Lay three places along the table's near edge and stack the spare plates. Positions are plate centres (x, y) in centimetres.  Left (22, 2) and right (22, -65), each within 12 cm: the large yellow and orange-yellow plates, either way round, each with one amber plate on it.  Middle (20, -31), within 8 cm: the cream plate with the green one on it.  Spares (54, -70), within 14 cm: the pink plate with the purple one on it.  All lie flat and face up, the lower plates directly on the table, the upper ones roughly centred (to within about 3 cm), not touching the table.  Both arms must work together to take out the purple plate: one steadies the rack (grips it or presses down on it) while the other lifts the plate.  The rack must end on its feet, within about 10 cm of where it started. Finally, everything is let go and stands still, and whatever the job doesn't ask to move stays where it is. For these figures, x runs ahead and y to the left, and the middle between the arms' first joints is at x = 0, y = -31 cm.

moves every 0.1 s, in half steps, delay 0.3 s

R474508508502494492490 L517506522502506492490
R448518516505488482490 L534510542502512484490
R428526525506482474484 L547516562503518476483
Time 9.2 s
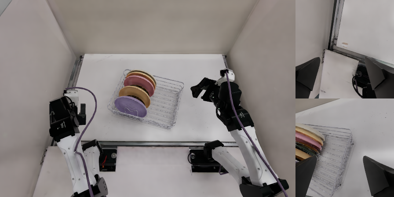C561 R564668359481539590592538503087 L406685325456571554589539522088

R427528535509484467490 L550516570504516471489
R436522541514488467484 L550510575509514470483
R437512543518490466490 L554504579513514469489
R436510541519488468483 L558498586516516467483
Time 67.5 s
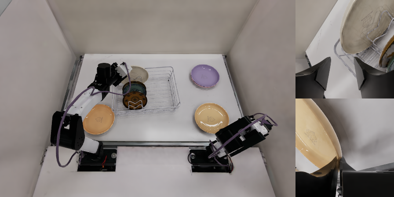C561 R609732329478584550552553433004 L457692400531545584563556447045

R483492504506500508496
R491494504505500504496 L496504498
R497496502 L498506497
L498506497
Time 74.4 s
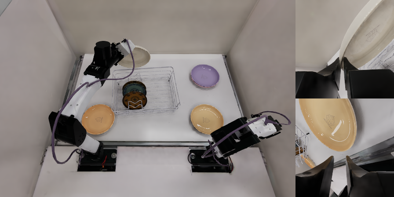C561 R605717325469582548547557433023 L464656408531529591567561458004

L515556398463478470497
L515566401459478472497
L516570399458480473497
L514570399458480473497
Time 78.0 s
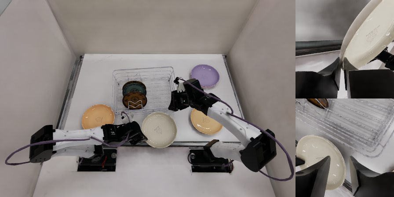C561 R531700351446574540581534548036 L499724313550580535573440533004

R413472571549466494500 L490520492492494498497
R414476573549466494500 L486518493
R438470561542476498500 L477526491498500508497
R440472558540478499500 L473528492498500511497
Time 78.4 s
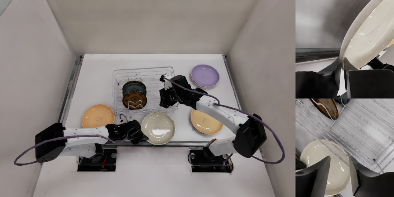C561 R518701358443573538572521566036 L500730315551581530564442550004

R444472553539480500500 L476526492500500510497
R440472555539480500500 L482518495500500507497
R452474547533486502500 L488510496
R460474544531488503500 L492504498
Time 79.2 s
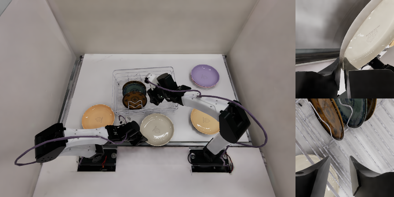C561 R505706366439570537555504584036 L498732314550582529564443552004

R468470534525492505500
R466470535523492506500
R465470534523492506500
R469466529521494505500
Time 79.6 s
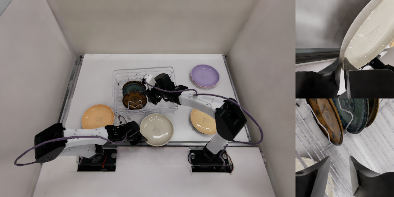C561 R503708368438569537550499586036 L498732314549582529564444552004

R472464524519496507500
R476462521517498508500
R479462522517500508500
R480464521516500509500
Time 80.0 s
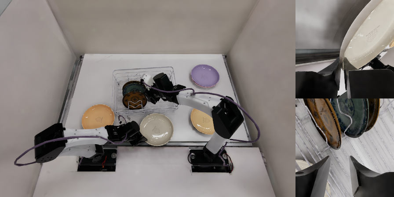C561 R501709370438569537547496588036 L498732314549582529564443552004

R480464521516500509500
R482466520514500507500
R488476515511502505500
R495486511507502503500
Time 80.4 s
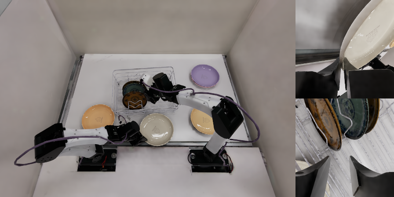C561 R500708370437568537547495588036 L498732314549582529564443552004

R501498504
R503502501
R504504499
R503504498
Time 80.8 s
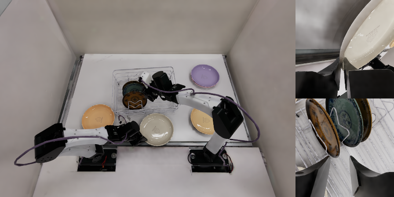C561 R497704372434563540546492588036 L498732314549582529564443552004

R503504498
R503504498
R503504498
R503504498
R503504498
R503504498
R494514502 L501508502
R486522507 L501516502498498501497
R477532513 L504514502498498501514
R469538519497502499500 L504510502500498500508
R465532519 L502502503501498497517
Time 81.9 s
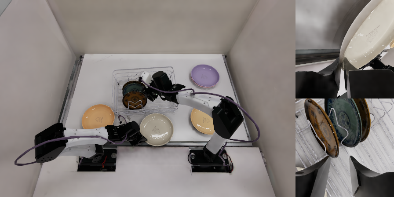C561 R497704373434563541547491588036 L498733314548583529564444552004

R460520522 L499502503500498500508
R465502516503502505492 L488486496498498501510
R473492511503502505492 L475472488
R482488505502502506466 L470448484
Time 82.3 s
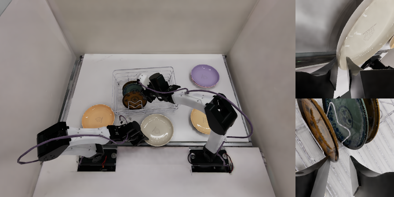C561 R495712374436566539546492588036 L499733314549582530564443552018

R485486506502502506471 L470432484
R487488506502502506483 L475428488496498508500
R491492508 L475434488495498513500
R490492507 L472470487492498517500
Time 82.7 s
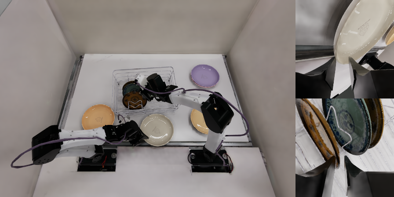C561 R492713375436566540546492588011 L498727314552580531562440551024

R490492507 L469498487492498517500
R491476504508502504497 L469518487491498516500
R493458500515502504497 L473518489492498513500
R494436502518502505497 L480512492494498509500
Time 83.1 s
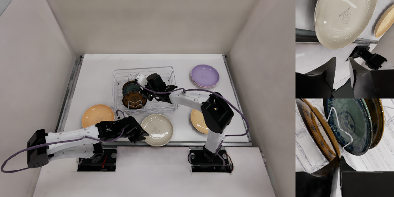C561 R492713375436566540546492588004 L499715314553578532561438550024

R495414503521500505497 L486508493496498508500
R496390508521500505497 L488506493496498505500
R500374510519500507497 L493504497
R506370508518498505497
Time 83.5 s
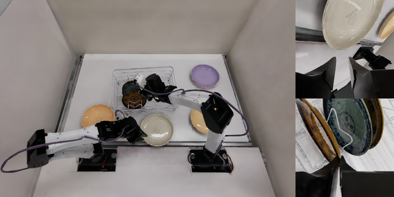C561 R492712375437565542547490588004 L497716313550581530564442551024

R512378504514498503497
R516396499508498497497
R519412497
R521426495
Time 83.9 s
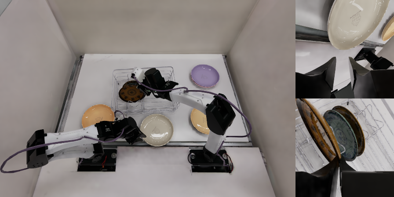C561 R489699378435559547548485586004 L495717312548583529565444552024

R522452493
R523466492497498495497
R522472493497498495497
R518468495
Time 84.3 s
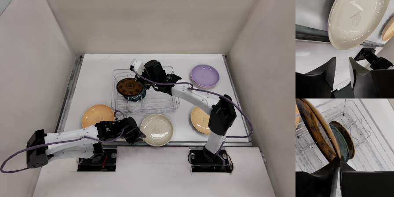C561 R488684380434556549548482586004 L495717312548583529564445553024

R514464495
R513470498498498497497
R515478497
R516482499495498496497
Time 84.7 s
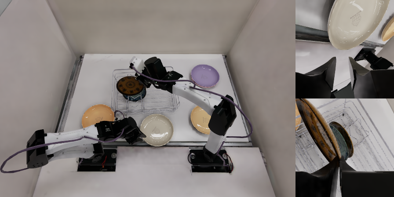C561 R488680379434558549548482586004 L495717313548583529564445553024

R514492500495498496497
R513502498494498494497
R511508498494498494497
R509508496495498496497
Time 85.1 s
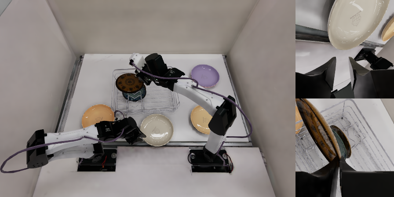C561 R488675379434557549548482586004 L495717313547583529564445553024

R509506496
R509504496
R509504496
R509502496
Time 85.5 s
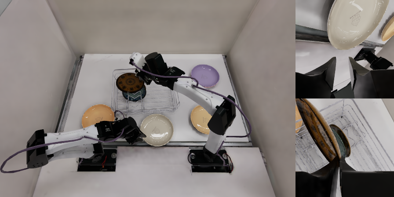C561 R489675379435558549548482586004 L495717313548583529564444553024

R508502497
R505500497
R502498496
R501496497
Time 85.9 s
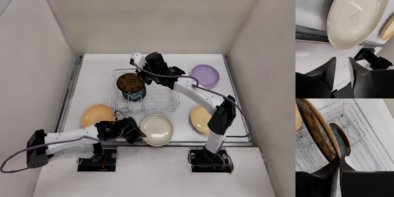C561 R490676379435559548548483586004 L495717313548583529564444552024

R501496497
R502496499
R502496499
R502496499
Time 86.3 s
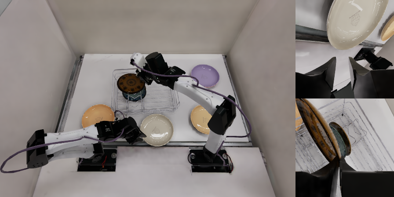C561 R490676379435559547547483586004 L495717313548583529564444552024

hold
R502496499
hold
R527498486494510506497 L493490514505508504500
R554500476487520513497 L484480530513516508500
R576502466480528521497 L476472540518524512500
R581492469477534527497 L468476541518530517500
R573488472478536532497 L465484534516536520500
R566496472476534533497 L464486529516540523500
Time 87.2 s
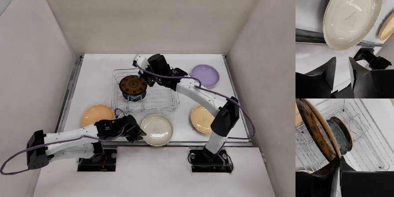C561 R495678376436561547550487585004 L495714316548581532565442549024

R565510468475534531497 L465486526516540523500
R565516468472534531497 L465482526516542520500
R566516470472534531497 L466482528516540520500
R565514471474534532497 L466484528516540520500
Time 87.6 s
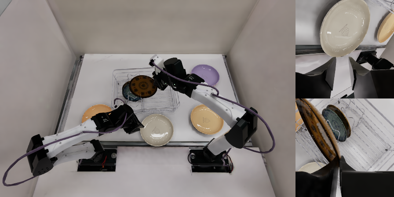C561 R509676371438559552565501576004 L491709325546581537574442535024

R565516471475532531497 L469484529516540520500
R564520469474532530497 L469486529515542519500
R562524470472530531497 L470486530517540518500
R562528470471530529497 L470486530516540516500
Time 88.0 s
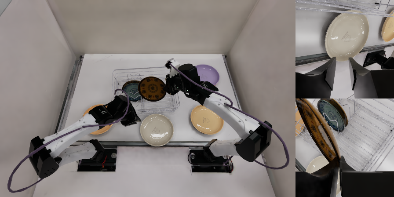C561 R521678366440557555575516565004 L488705331544581539581446520024

R562534467471530529497 L471488529516540516500
R563536465470528527497 L471488532516540516500
R564542462467526527497 L474490532516540516505
R564544462467526527497 L474490532517540515505
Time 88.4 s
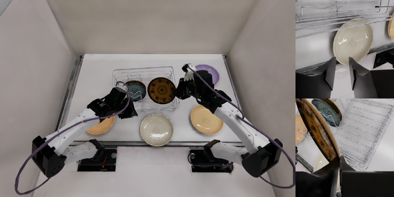C561 R535680361442554561581534547004 L483701340543581541588453501024

R562550460465524526497 L475492534517540515500
R560554457465522526497 L474494537516540513500
R560556457465520526497 L475496538518540512500
R557558456463520527497 L475496538518540512500
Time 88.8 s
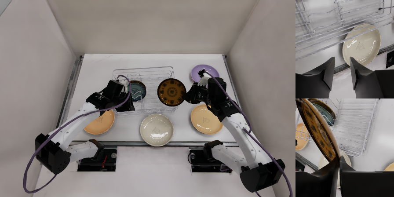C561 R546682357445552565582547532004 L480699346542580542591460486029

R556558455463518527497 L478496539519542511500
R552558452464516529497 L481494544521542510500
R551560451464514529497 L481496547521540510500
R548562450467510530497 L482498548522540507500
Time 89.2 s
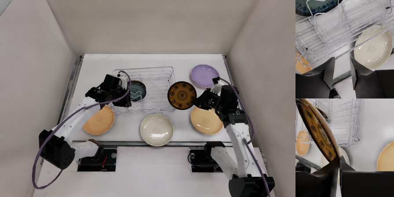C561 R560687352451553569580559511004 L474699354542580543590471467029

R545562448467508530497 L483498550522540507500
R542562448468508531497 L483496553524540508500
R540564449469508533497 L485496553524540508500
R537566448470508535497 L485498553526540506500
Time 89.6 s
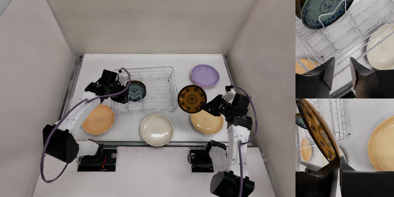C561 R573693347457556571574567491004 L470699361542580543586481452029

R534566450471508536497 L485498553525540505500
R531564453474508537497 L486500551525540505500
R526564456477510537497 L489498548525540505500
R524564457480514538497 L493498546526540506500
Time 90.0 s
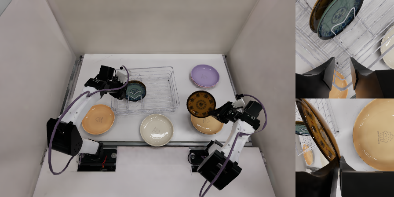C561 R585701342462561569565571473004 L466700369543578544578492438029

R505544468485508532497 L498496533518532502500
R499540474487508528497 L502496528518530502500
R495540479486508526497 L503496522517526500500
R499546477482512531497 L503496522516526499500
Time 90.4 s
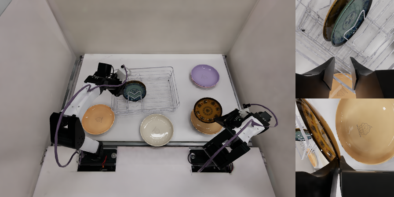C561 R595711337462565566553574458004 L463702376545577545568503427029

R497538481485510527497 L503496515512520497500
R492536484484510523497 L503498512509518496500
R485534486487508521497 L506498508509516496500
R485534486486510522497 L507498507507516496500
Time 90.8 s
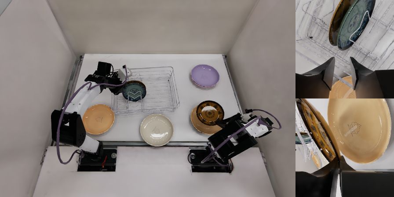C561 R598716335461565565545575452004 L463702380547576546560511421029

R485532486485510525497 L506500506507514496500
R485530488484510523497 L507502503504514495500
R482528488485510525497 L507500503506512494500
R481528486484510526497 L507500503504512495500
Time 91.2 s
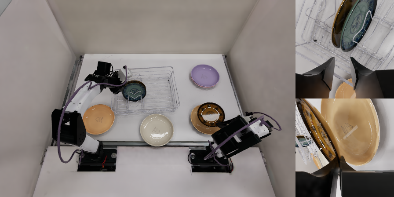C561 R600720334463566565542575449004 L462702381548575546555516418029

R481528486484510526497 L507502503504512495500
R479522487485508525497 L504504499501510494500
R475516488489506522497 L506502498500508493500
R473510489490506521497 L506500498500506493500
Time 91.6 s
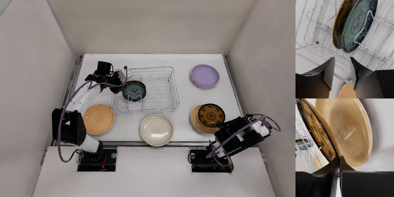C561 R601723334464567565539574445004 L463702382548574547552519417029

R473510489490504521497 L506500498499506491500
R471508489490504521497 L505500497499506491500
R473508489490502521497 L505500497499504491500
R473506489492502520497 L505500497500504493500
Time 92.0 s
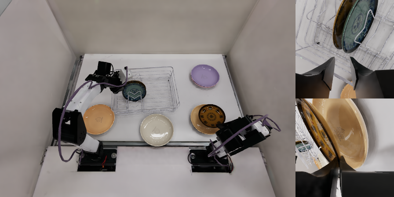C561 R602724334464568564537573443004 L463702383548574546550520416029

R479504490494502516497 L505502497
R484500494497502509497 L502504496
R491498497 L499506496
R497496499 L498508494
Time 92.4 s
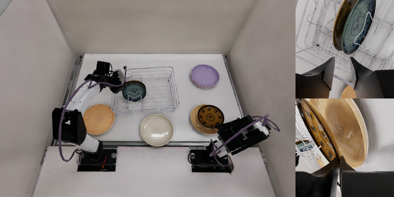C561 R600725333461567563532574441004 L463702383552572546549518415029

L497508495
L498504497
hold
R504498502
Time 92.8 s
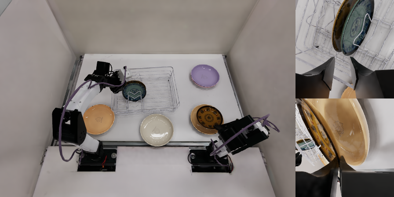C561 R598725332459567562529574439004 L464702383553572545549518414029

R504498502
R504498502
hold
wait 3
R502516503499500498497 L503504505
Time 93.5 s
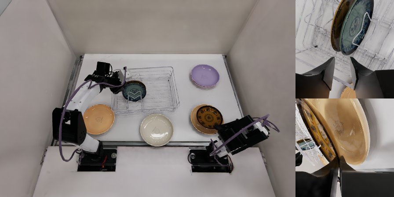C561 R598725332459567562529574439004 L464703382553572545549517414029

R502530506 L508512509
R503546508497502495497 L513518513501498502500
R501556509495504496497 L518524517
R501544509 L520532515
R504530507 L523534516
R506516506498500497514 L525534515
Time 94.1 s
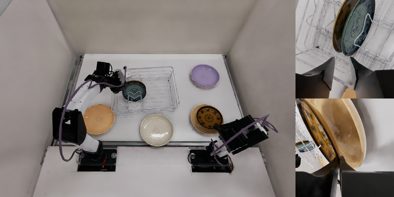C561 R598728332461567563529574439004 L464702384553571546549519415029

R502510503496500498506 L525532515497496502500
R498508504496498501513 L519526514497496502492
R496506505 L512520514498496501492
R504492492497498499508 L508516512499494503490
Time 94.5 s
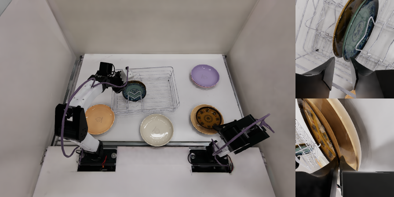C561 R599731333463568563529573438009 L466706386553571546549519415029

R513478479 L510514510501494502500
R518456473 L512516511504494502493
R523438473 L515518512504494502500
R513424479497494495500 L511516509502494503484
